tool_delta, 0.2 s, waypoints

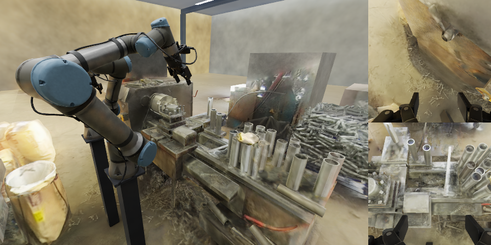R 0 144 946, 37 87 33, 65 1 -76, 88. L -789 321 1542, 4 92 39, 100 0 -10, 64. Camera 1496, 0 37 93, 100 0 0

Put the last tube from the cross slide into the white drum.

L534597449486517528500
